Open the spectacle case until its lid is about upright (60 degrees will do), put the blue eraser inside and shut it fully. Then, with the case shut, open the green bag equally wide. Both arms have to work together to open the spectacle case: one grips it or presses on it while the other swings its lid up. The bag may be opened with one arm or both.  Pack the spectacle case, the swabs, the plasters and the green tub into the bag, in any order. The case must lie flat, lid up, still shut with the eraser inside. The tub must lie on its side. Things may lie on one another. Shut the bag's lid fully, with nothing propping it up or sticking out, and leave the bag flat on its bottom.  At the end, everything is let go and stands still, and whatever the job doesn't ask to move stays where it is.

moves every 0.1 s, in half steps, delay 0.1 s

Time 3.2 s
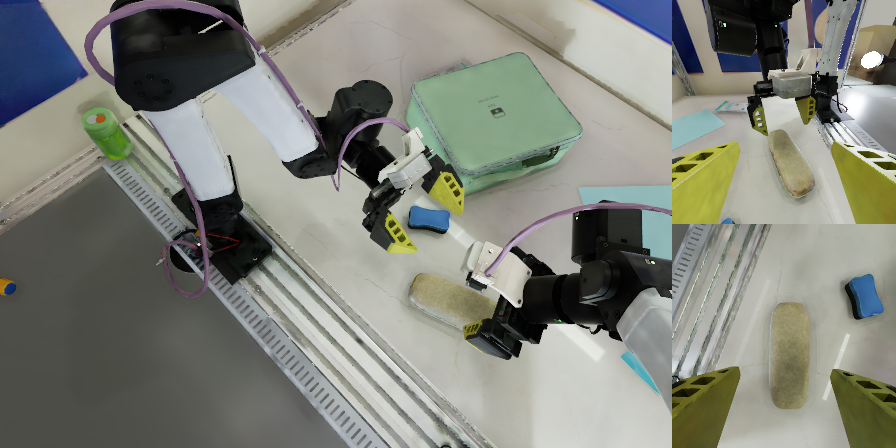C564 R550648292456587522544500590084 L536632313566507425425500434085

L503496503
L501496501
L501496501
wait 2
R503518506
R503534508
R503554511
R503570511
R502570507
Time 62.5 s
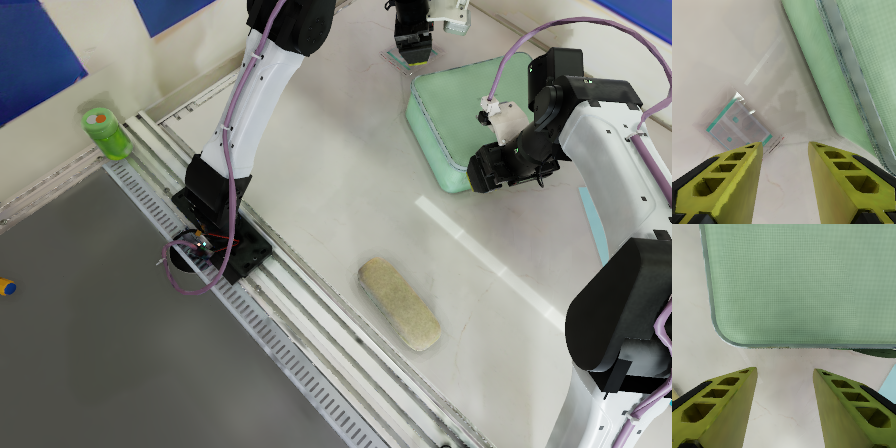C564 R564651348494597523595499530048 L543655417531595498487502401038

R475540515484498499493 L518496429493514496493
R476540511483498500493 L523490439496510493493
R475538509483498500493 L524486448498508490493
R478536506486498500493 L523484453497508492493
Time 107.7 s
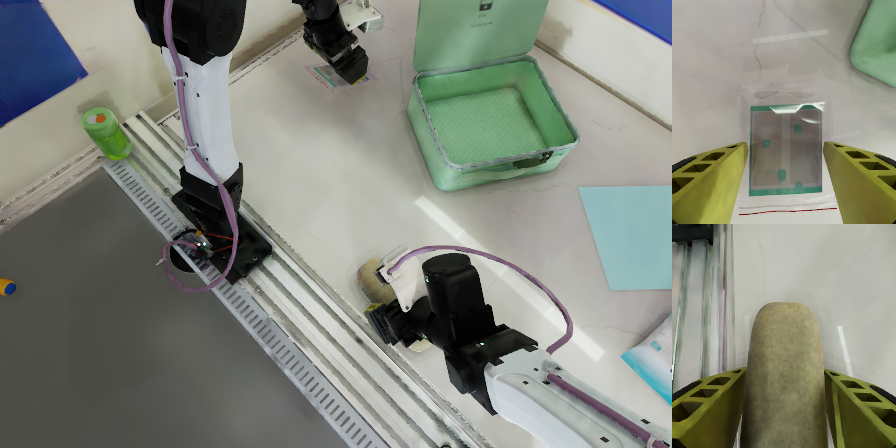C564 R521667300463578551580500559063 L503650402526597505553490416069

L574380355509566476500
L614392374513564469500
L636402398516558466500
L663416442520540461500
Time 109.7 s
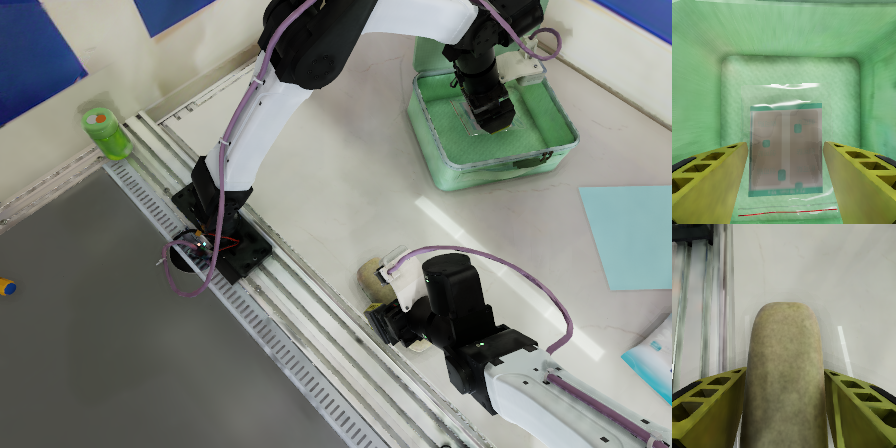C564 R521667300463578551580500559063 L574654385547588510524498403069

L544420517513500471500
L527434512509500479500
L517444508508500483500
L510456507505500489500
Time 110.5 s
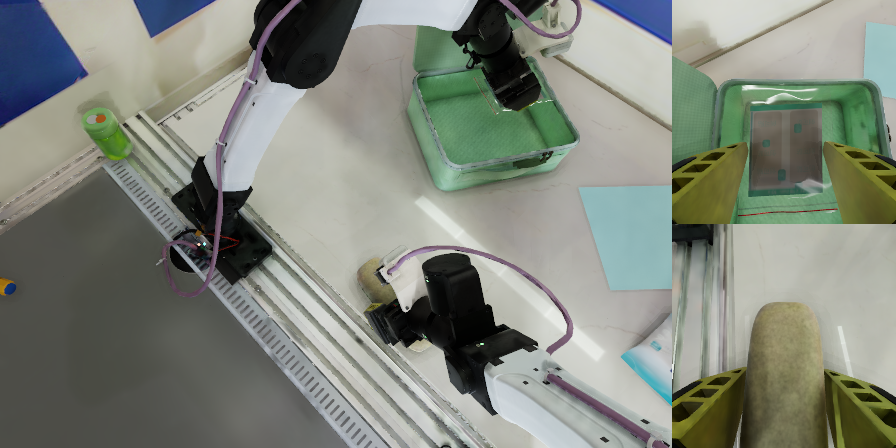C564 R521667300463578551580500559063 L580642388559579516525501403069

L494516497
L494514497
L494514497
L494514497
L494514497
L494514497
L496512499
L497508500
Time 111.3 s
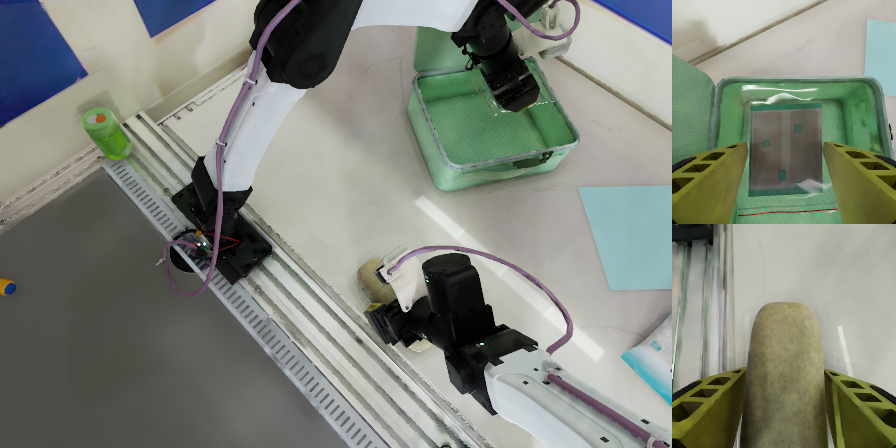C564 R521667300463578551580500559063 L580643387558580515525501403069

L497506500
L500506500
L500506500
L500504500
L500504500
L500504500
L500504500
L500504500
L500504500
L500504500
L500504500
L500526500
L500548500
L500586500499502501500
L504612501
L510614504501504499500
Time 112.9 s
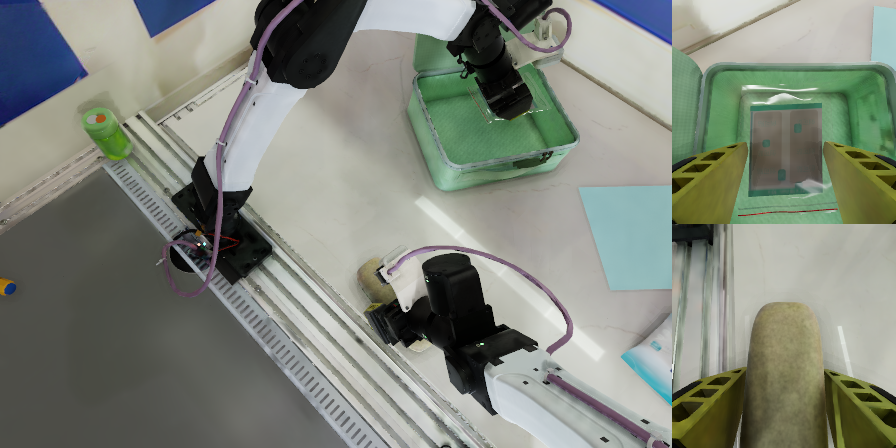C564 R521667300463578551580500559063 L578652387556582514525500403069

L513600504503504497500
L517568505504504493500
L520544508504506490500
L519524507504506490500
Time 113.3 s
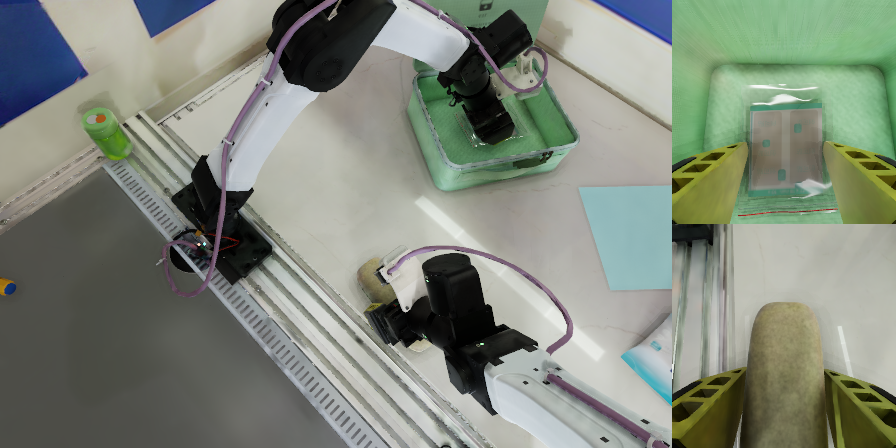C564 R521667300463578551580500559063 L578666387555583514525500403069

L513516504504506493500
L508512500503504494500
L506512497
L504512498500504497514
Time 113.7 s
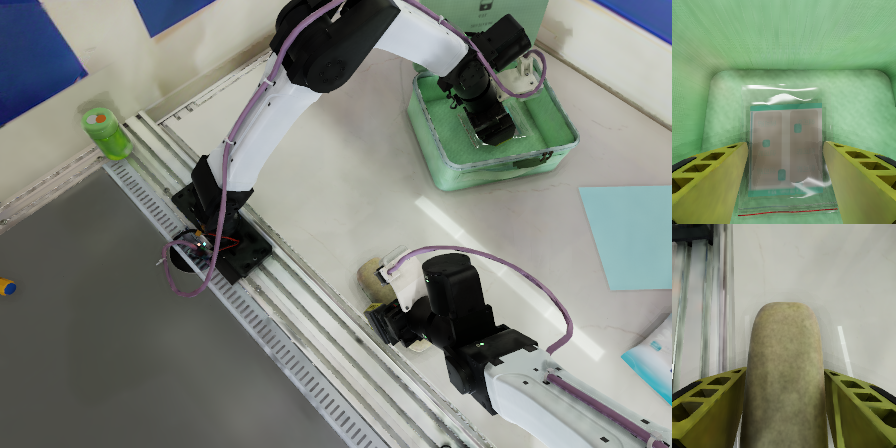C564 R521667300463578551580500559063 L580667387557581515524501403069

L503512500501504499513
L501510499500504500508
L501510496
L498508496
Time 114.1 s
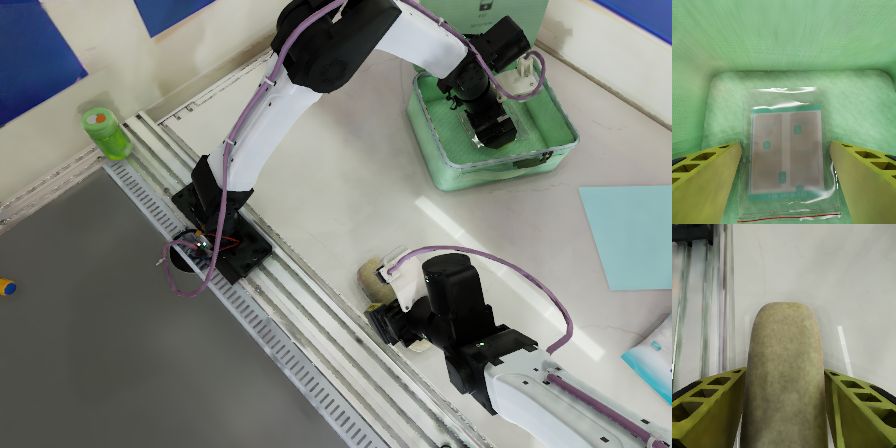C564 R521667300463578551580500559063 L580668388557580515523501403082

L498506496
L498506496
L498506496
L498484496
L497462497
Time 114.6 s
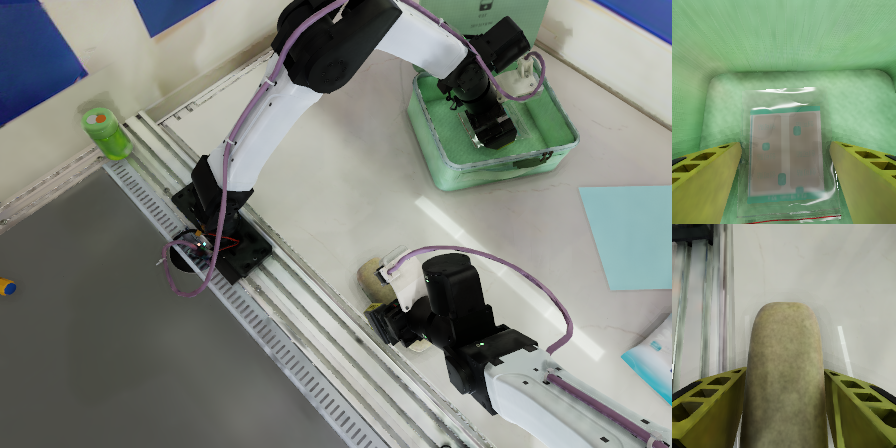C564 R521667300463578551580500559063 L580668387558580514523501403082

L497422497
L497382497
R500478500 L479346491492494500500
R500458500 L459318483487488499500
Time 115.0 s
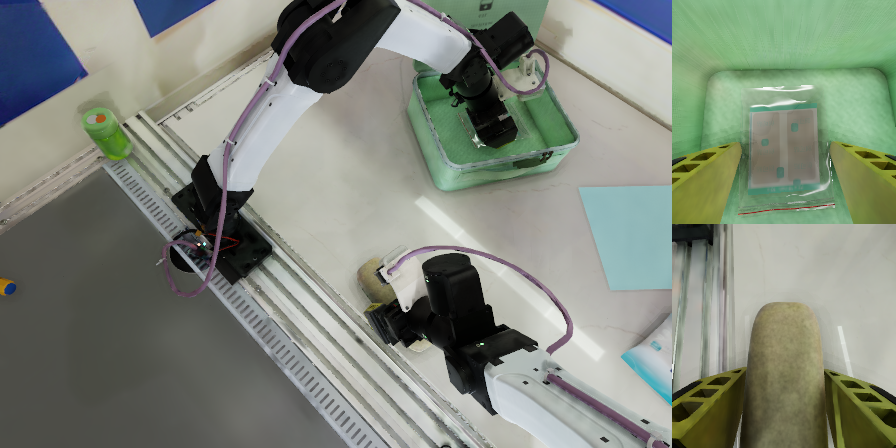C564 R521667300463578551580500559063 L580664387555583512522500402082

R506416506 L410316464475476501500
R509376517501504501500 L377326455465464502500
R517350560506510503500 L343354453453452505500
R530350587504516501500 L319390452445442511500
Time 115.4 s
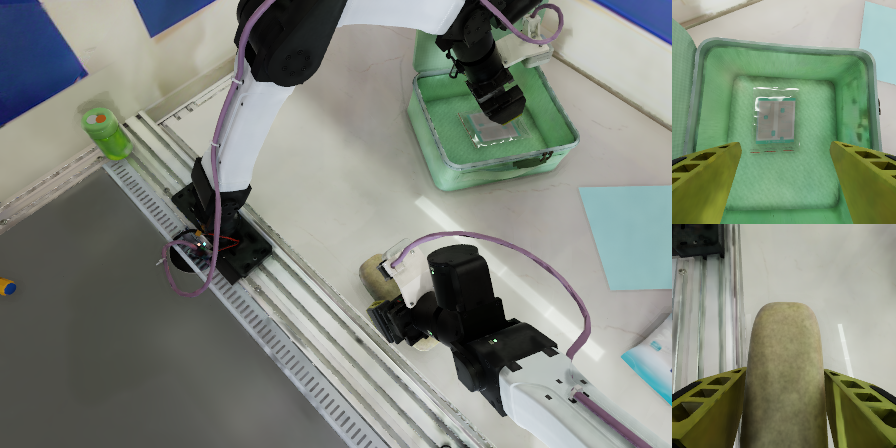C564 R521653302463577552581499559063 L567640382554583508532489406082

R544384613497522500500 L309418457441434513500
R544416628491522497500 L307428460441430513500
R543452638489520497500 L311436467444426510500
R543464643489518497500 L318438471446422507500
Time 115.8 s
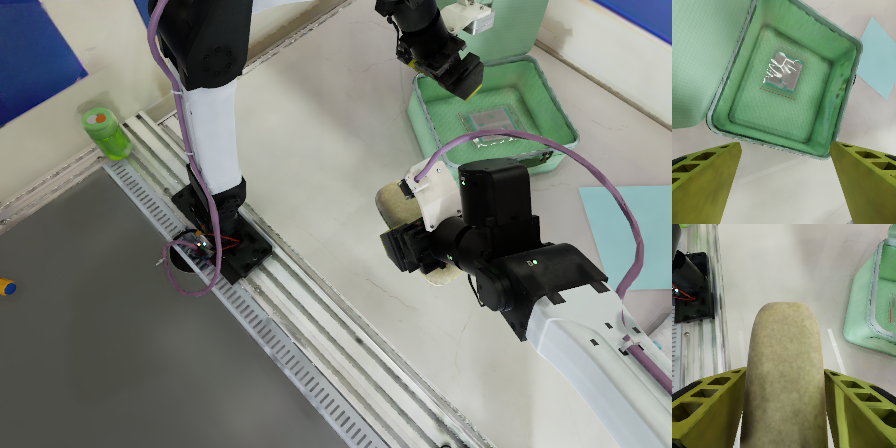C564 R527635325469576557587499549063 L540630379548588503560469426082

R549470646493518499500 L330450473448420506500
R552472651497518500500 L337460474449418504500
R556484644497516500500 L348470474451418503500
R559496639497516500500 L354476474452418501500
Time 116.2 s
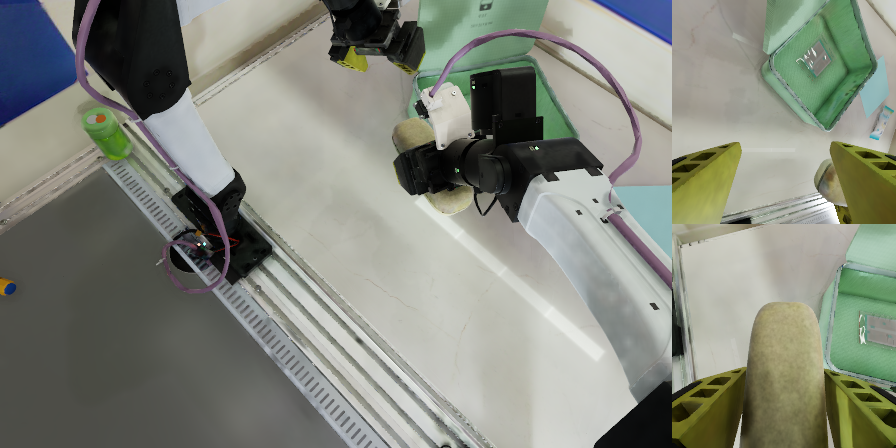C564 R534631350475578558592500540063 L516625381546589503583458464082

R564510627497516500500 L365478471455418498500
R568520620497516500500 L371480471458418498500
R572530607497516500500 L380484469460418495500
R576534600497516500500 L387486467462416494500
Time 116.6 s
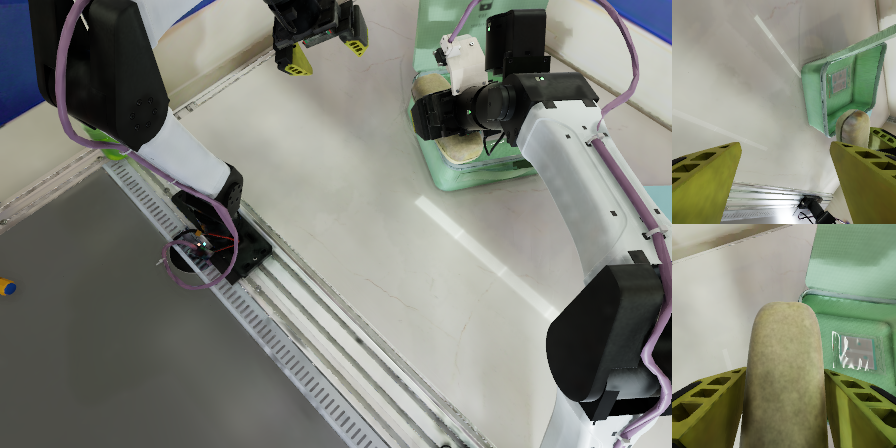C564 R543634371479577560594500533063 L496624383545589508588454508082

R577536579497514500500 L394490466463416492500
R577536565497514500500 L400488466466416492500
R566530541494512500500 L406490466469416489500
R556522528496510499500 L410492464470416488500
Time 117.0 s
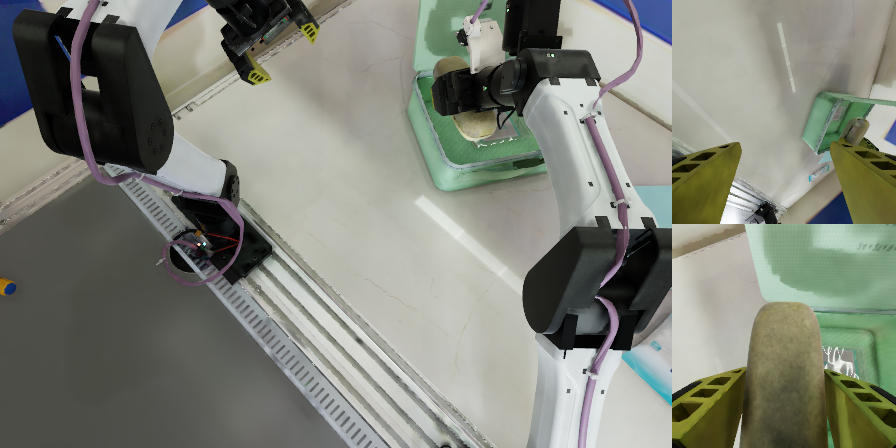C564 R554639384484577561597500526063 L479624385543589515574455551082

R536514512497506500500 L414494463471416487500
R520512502 L417496462471416487500
R513508501 L423496462474416484500
R511506503 L425498462476418482500
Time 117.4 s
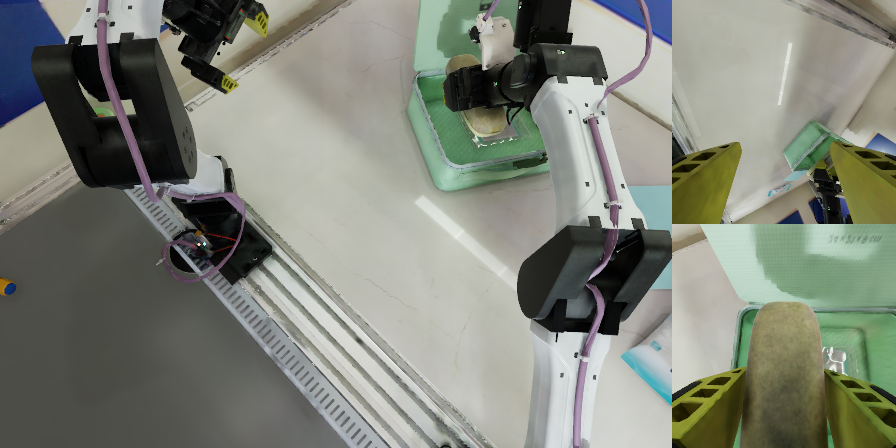C564 R557640385486578561597500524063 L462625385539589525541459581082

R511506503 L430498461478418479500
R511508503 L433498461481416479500
R509506503 L434500459482416478500
R509506503 L437498459484416476500
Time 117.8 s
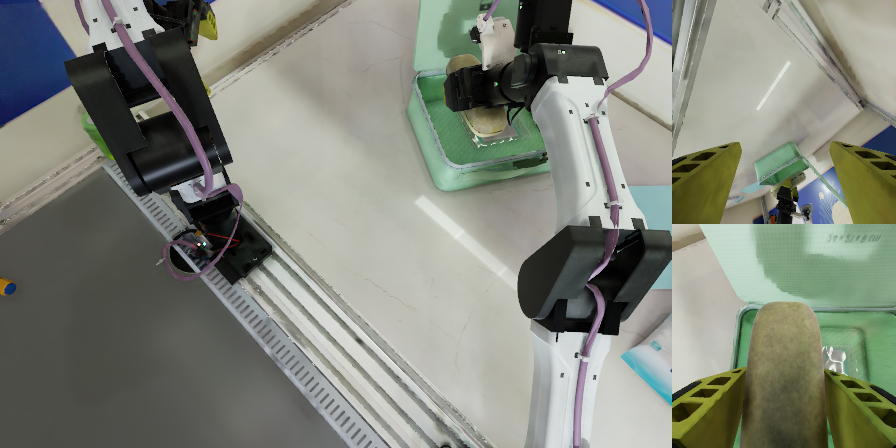C564 R558640385486578561597500523063 L447627383533588535500464593082

R504506504 L438500461487418473500
R500506503 L440502462489418471500
R497504503 L441506463492418468500
R496498502 L438508466495418468500
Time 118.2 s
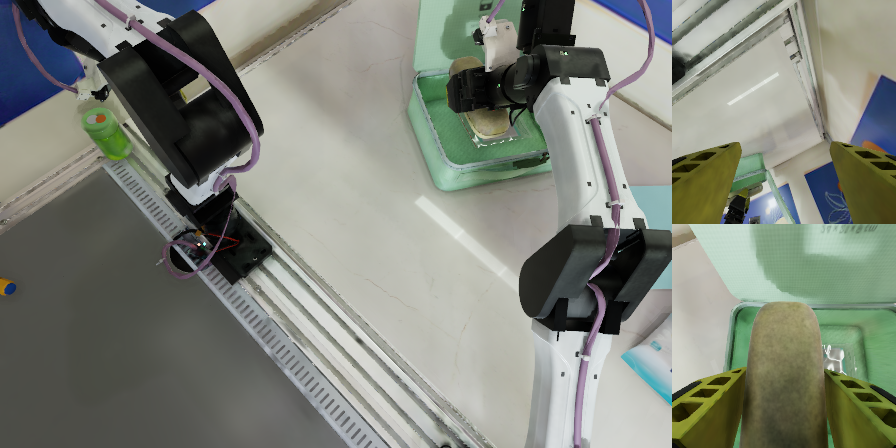C564 R559642385486579560597500523063 L433628379525586544456470585082

R497492503 L436512469498420465500
R496494502 L431514471502420466500
R496492502 L428516468506420464500
R497496500 L428518468509420464500
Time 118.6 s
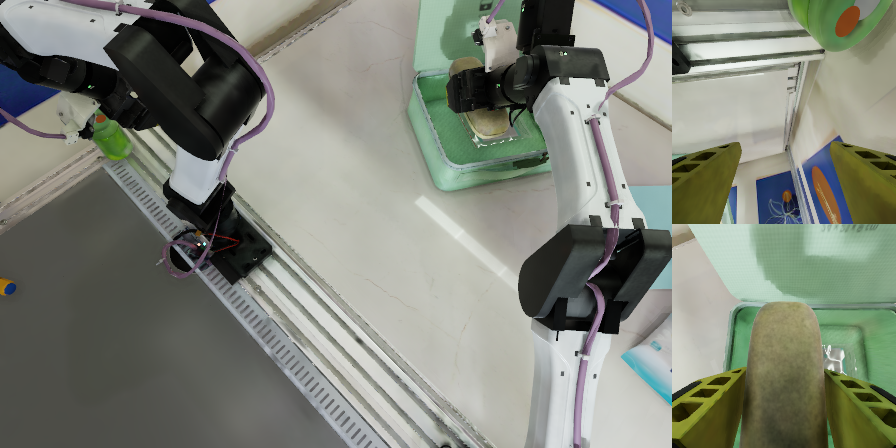C564 R559641385486579560597500523063 L419633373518583552422480559082

R497496500 L427522464513420463500
R497496500 L425526462516422463500
R497496500 L428528462519426466500
R497496500 L431530465522432468500
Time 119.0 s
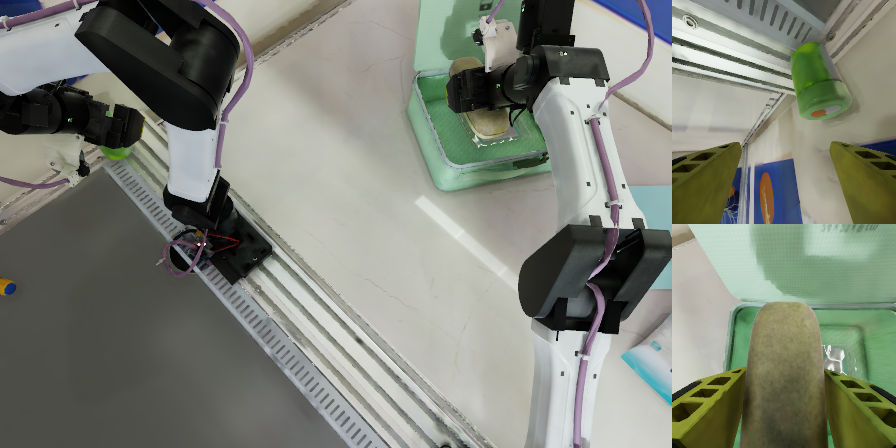C564 R559641385486579560597500523063 L405640365509578562402494521082

R497496500 L454532479518450478500
L473534488514466486500
L492516500510482493500
R499496501 L496498502508488494500
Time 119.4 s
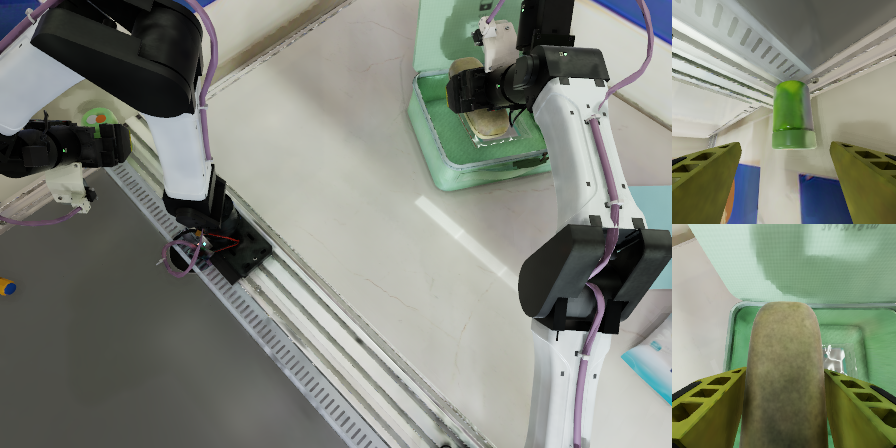C564 R559642385486579560597500523063 L399648362502574568400501502082

R499494501 L499488501507490496500
R500492503 L506486500506492494500
R500492503 L508486500504492493500
R500492503 L511488500503492491500
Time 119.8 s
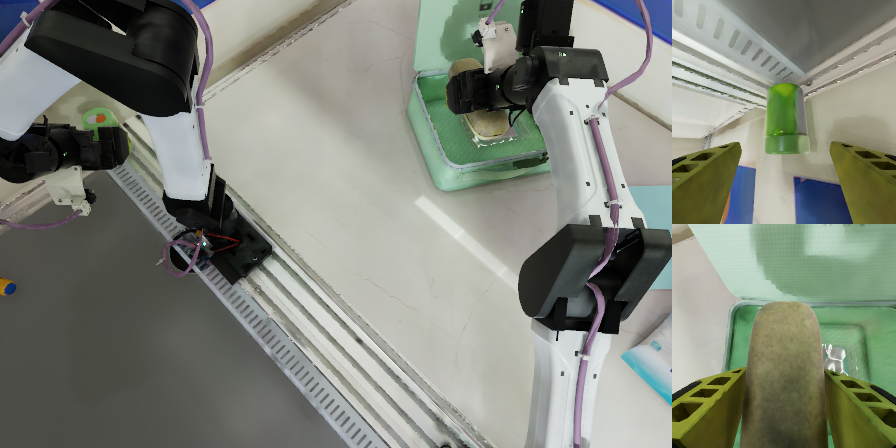C564 R559642385486579560597500523063 L397648362500573569400499501082

R499492501 L511488500503494491500
R499492501 L513490501501496493500
R500492503 L513490501
R500492503 L511492500
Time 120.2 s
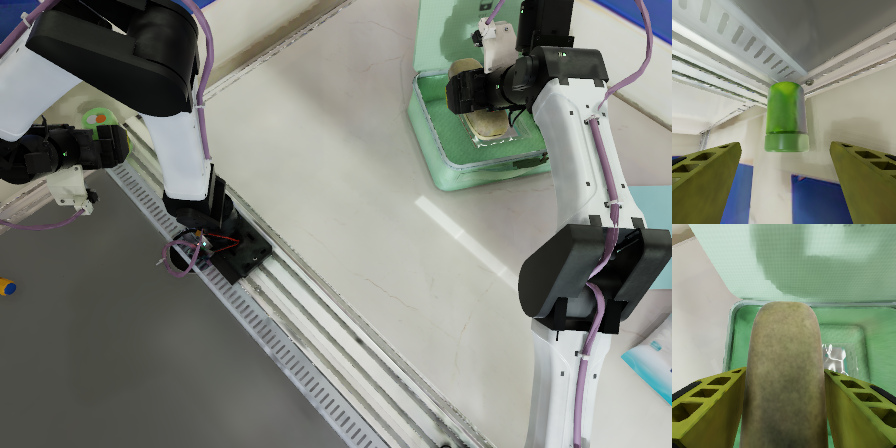C564 R559642385486579560597500523063 L398647362500572570400502498082

R500492503 L508494500
R500494503 L503498500
hold
hold
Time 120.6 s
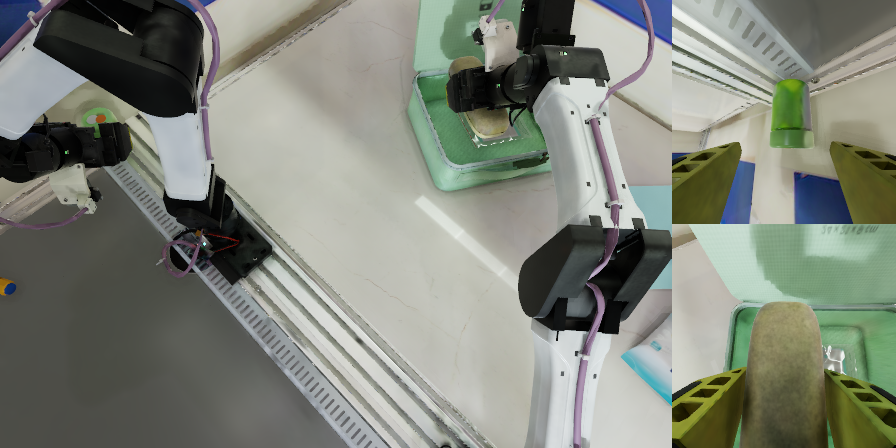C564 R559641385486578561597500523063 L399646362501572570400504498082

hold
hold
R500504497
R500504497
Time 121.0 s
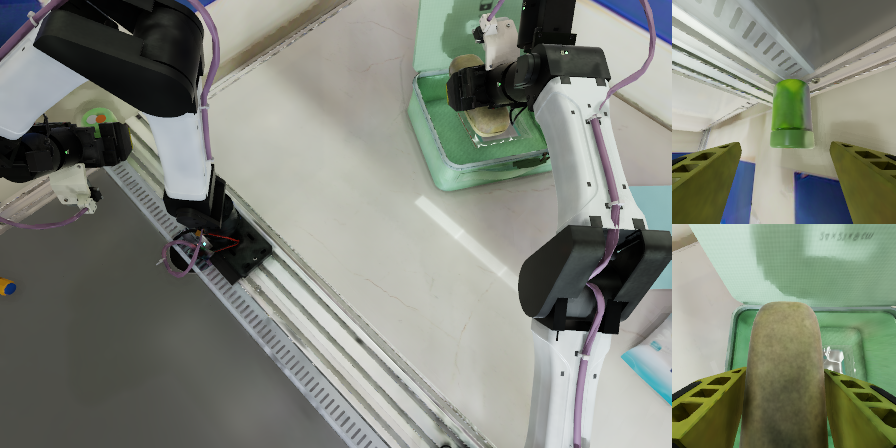C564 R559640385486578561597500523063 L399646362501572570400504498082

R500506497
R500518497 L493506510500496503500
R500530497 L491514521500494503500
R500552497 L487528534500490503500
R501550501 L484542546500490503500
R502546507508502500500 L480548544500490506500
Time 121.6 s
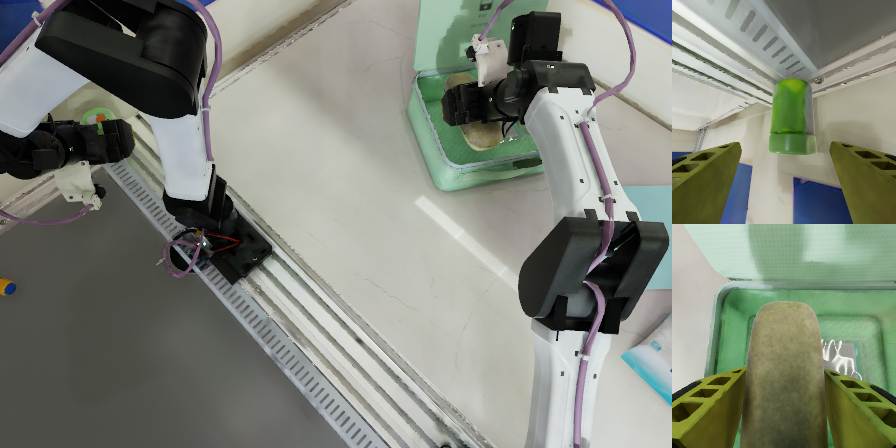C564 R558655383485582555597502523063 L400650366501572570400506495082

R503536514514502500500 L474548539499490507500
R503518520518502498500 L472544529497492509500
R503508523518502498500 L474544525497494509500
R503500520516502498500 L478534515496494507500
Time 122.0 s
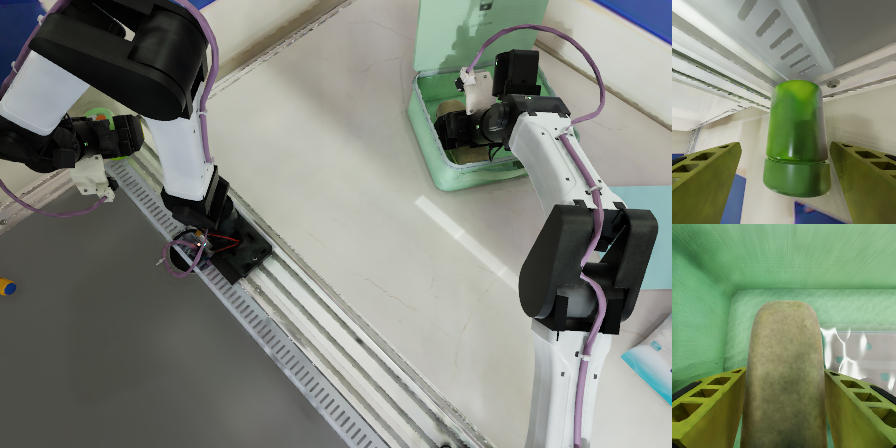C564 R558666384485581557597501523063 L399655372500571571400506493082

R504510510510502498500 L480526506496496507500
R504508504506502500500 L483518500494496506500
R504508498 L487518499494498506500
R503508494 L491520497493498504500
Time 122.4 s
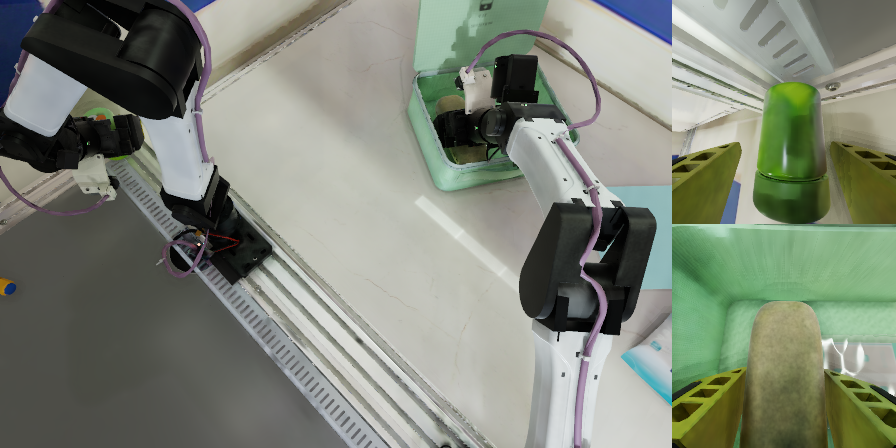C564 R558666386486578560597500523063 L398655373498570571400506492082

R503508494 L491520497493500504500
R503508491499502499514 L496518499494500503495
R503508491499502499511 L497512500497500503495
R503506491497502500506 L499504499499500501493
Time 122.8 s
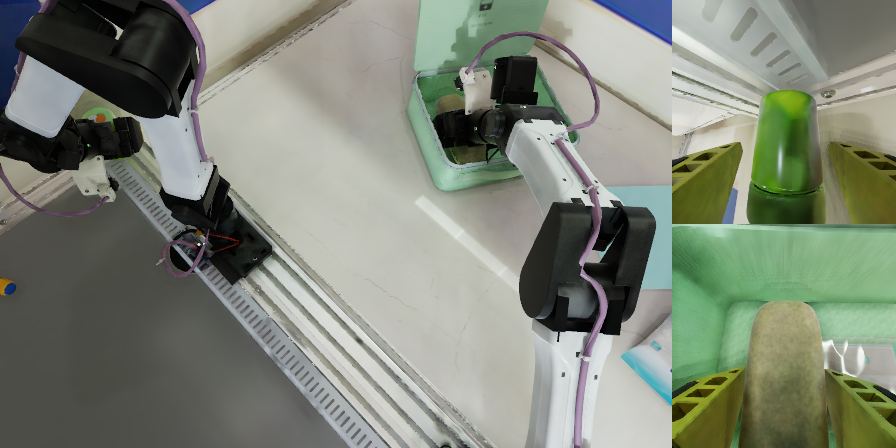C564 R558668386485578561597500523074 L397658373497572570400504492077

R503496494 L499500499499500501493
R503496494 L500498500500500500493
R503498494 L500498500500500500493
R503498494 L499498501500500500493
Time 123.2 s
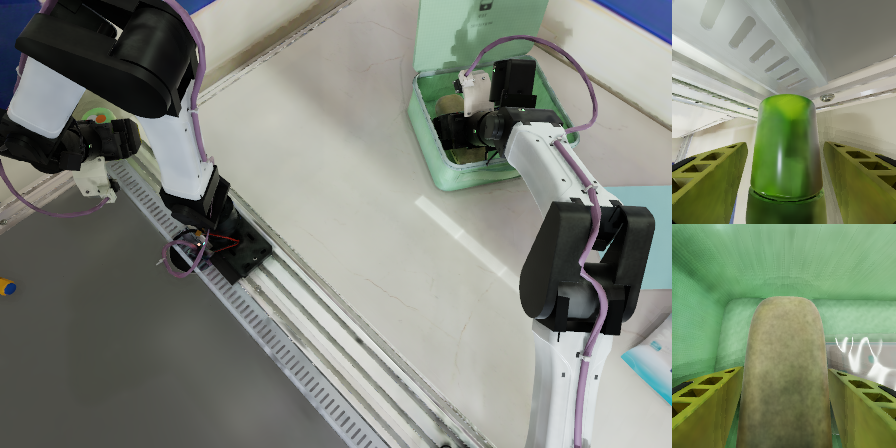C564 R558668386485578561597500523074 L397658372497572569400504491067

R503498494 L499498501500500500493
R503498494 L499498501500500500493
R503498494 L499498501500500500493
R503498497 L499498501500500500493
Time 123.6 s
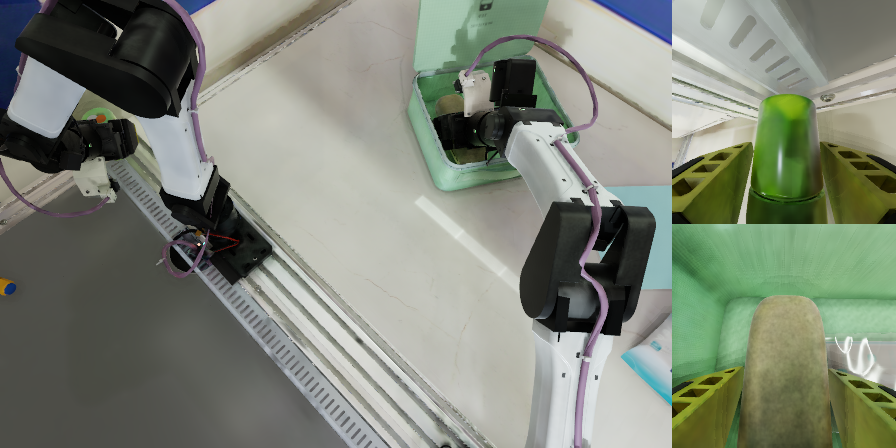C564 R558667385485578560597500523074 L397658372497572569400504491056

L500498500500500500493
L500498500500500500493
L500498500500500500495
L500498500501500501495
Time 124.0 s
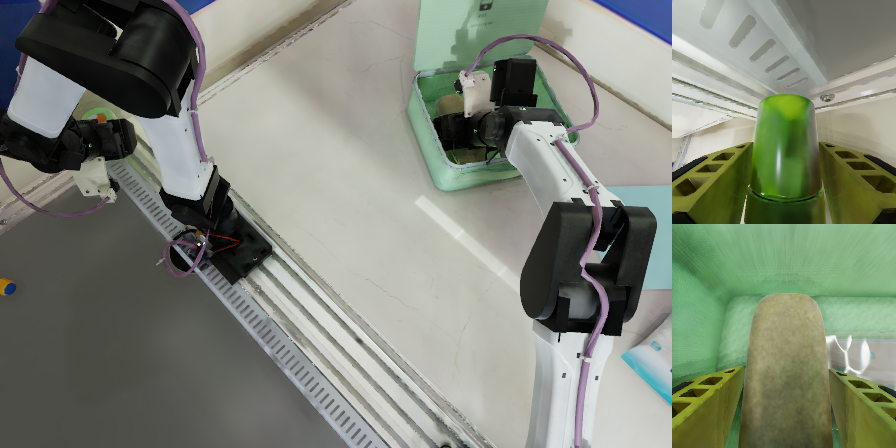C564 R558667385485579560597500523074 L397658372497572569400504491055

L499498501501500501506
hold
R501476501
R501452501
R500410503
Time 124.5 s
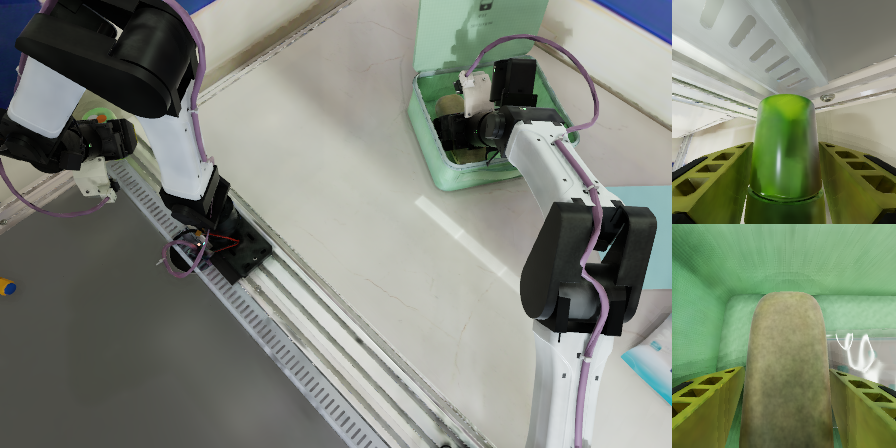C564 R558667384485580558597501523074 L397658372497572569400504491055

R502370507
R508354483496502499500
R511364450483504500500
R540388406472512501500
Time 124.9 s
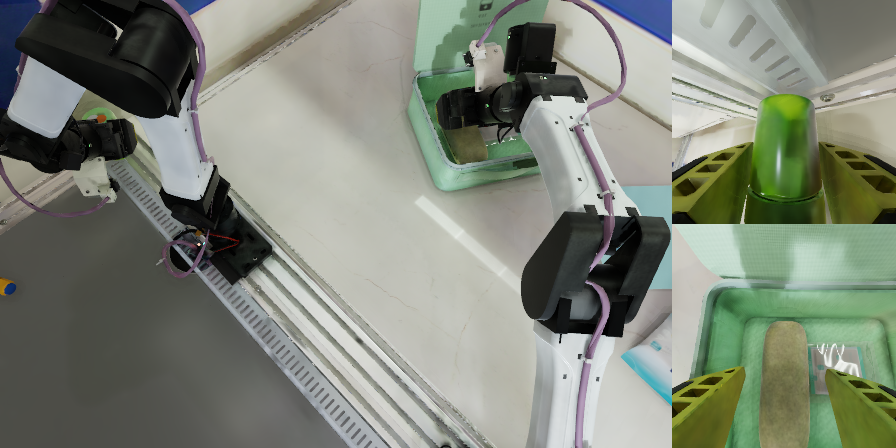C564 R559646385486579560597501522074 L397658372496572569400504491055

R566414372465520502500
R597436358468528502500
R614444363479534502500
R617468374490536499519
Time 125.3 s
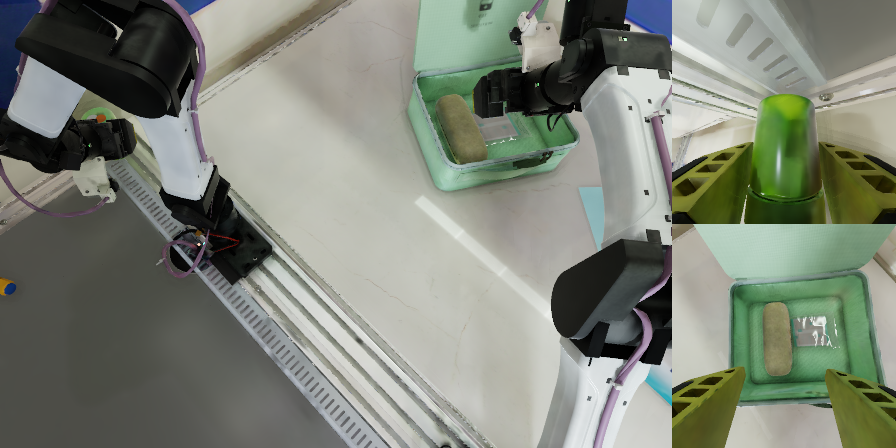C564 R572629366492585551599504509074 L397658373496572569400503491055

R613484390499536499519
R608504404507536496511
R610510419515536493500
R615524419520540488500
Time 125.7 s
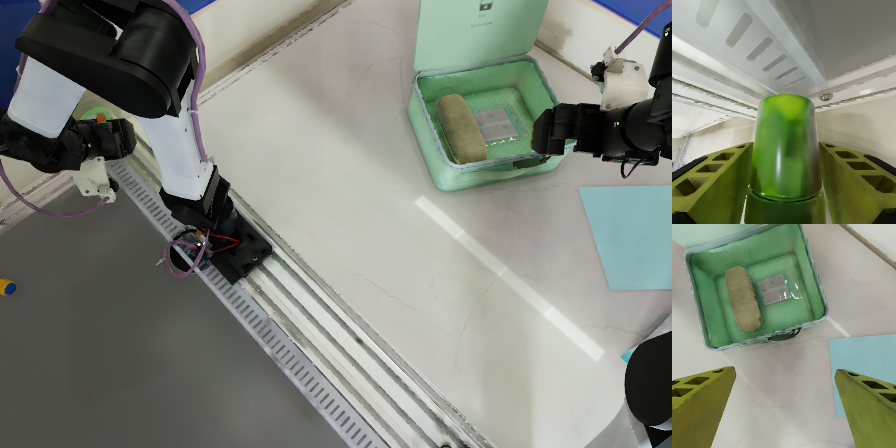C564 R590628343502588548599504488092 L397658373496572569400503491055

R620530421524542487500
R624540419525546485500
R625544420526546484500
R625550418525548482500
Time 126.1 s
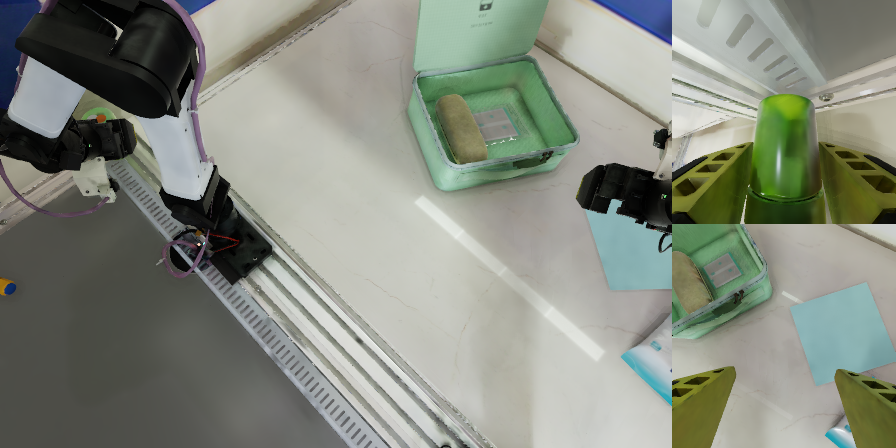C564 R608636323517585549593502464092 L397658373496572569400503491055

R624552416522548482500
R618550411521550481500
R614548404519550480500
R595542397518550481500
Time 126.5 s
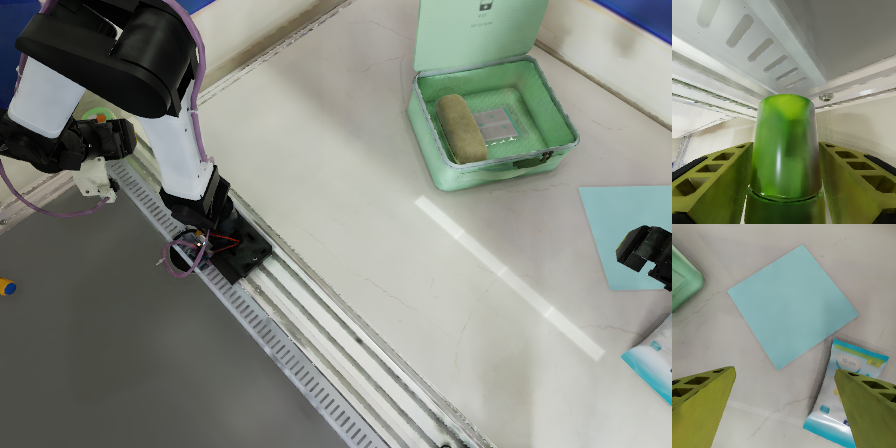C564 R625648302534582545580500440092 L397658373496572569400503491055

R582536396515546481500
R557522417512538484500
R539512435511528486500
R526500472510516487500
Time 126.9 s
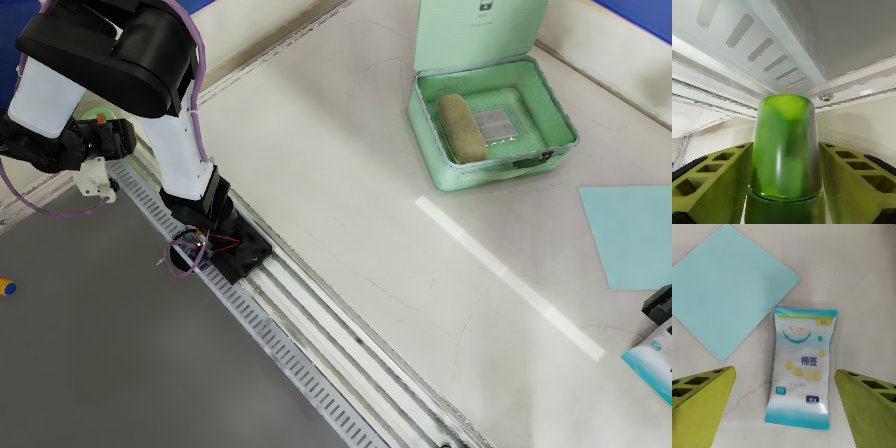C564 R633655284546580538564500423092 L397658373496572569400503491055

R520496494508508488500
R517494508505502489500
R514498508503500491500
R513500507503500494500
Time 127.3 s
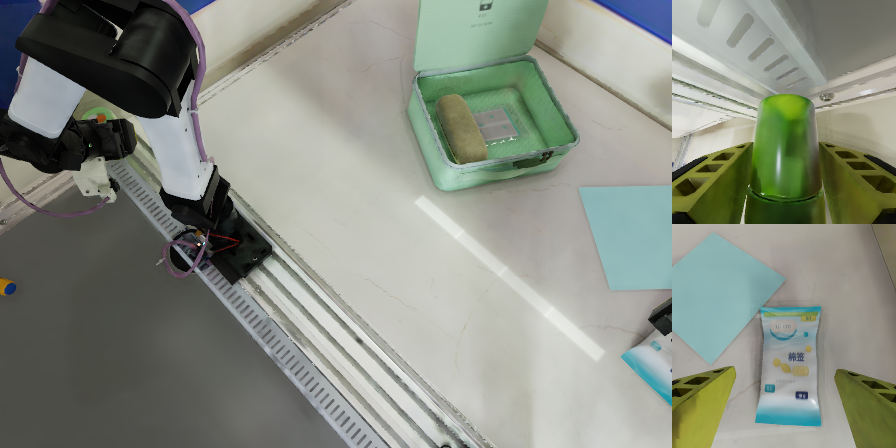C564 R634654283549578539561500421092 L397658373496572569400503491055

R510500507503500494500
R509502505
R506506503
R503508503
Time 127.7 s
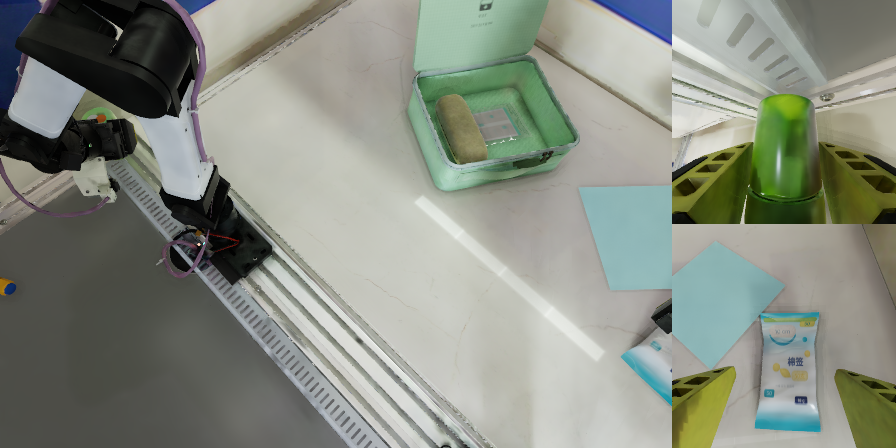C564 R636653284552576540561500421092 L397658373496572569400503491055

R501508501
R499510499
R499512499
R497510500
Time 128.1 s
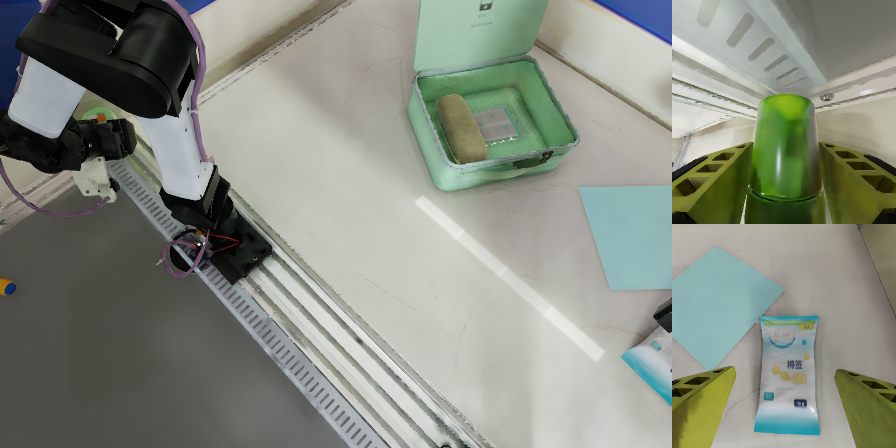C564 R636653284552575540561500421092 L397658373496572569400503491055

R497508500
hold
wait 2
R506524500500502500500 L500478500
R513548498 L500458500
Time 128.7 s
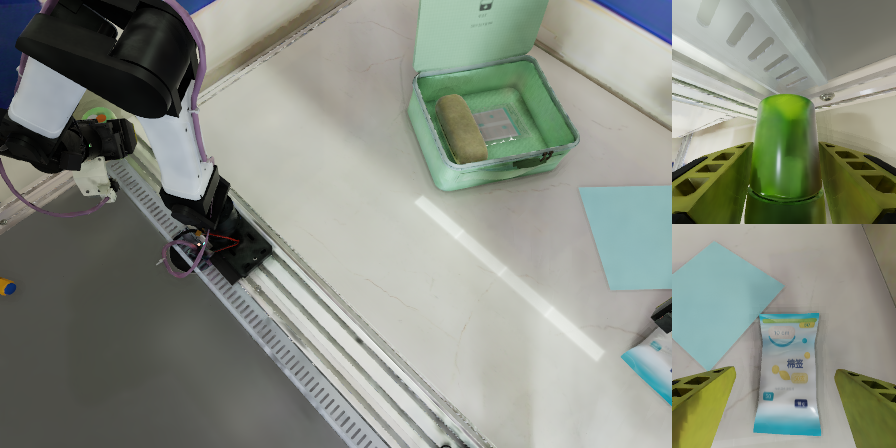C564 R636654284552576540561500421092 L397658373496572569400503491055

R516570498500504500500 L526444508493516507500
R516572498 L551438516488534513500
R518550501504504493500 L584448522482554519500
R520532505505504491500 L601464516477564525500
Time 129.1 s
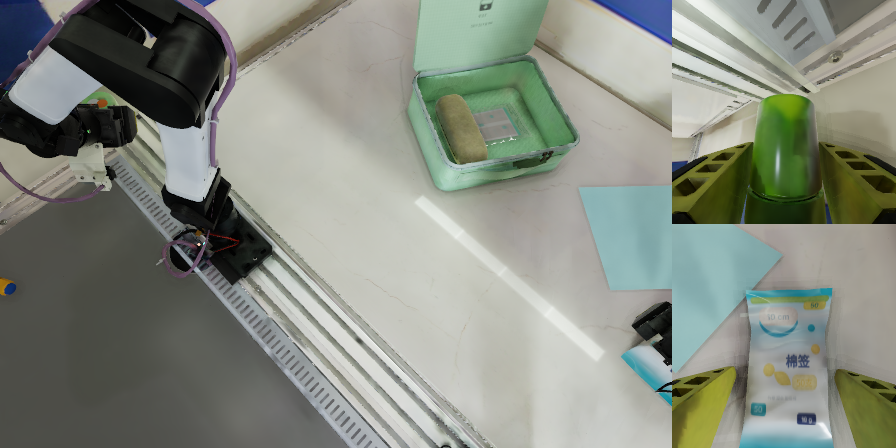C564 R636668283549579537560499420092 L403648377500572570400495505055

R517512505505502491500 L606478507474570528500
R510508501 L602484503474572530500
R501508496 L592484499478574532500
R498508493 L586486499481576534500
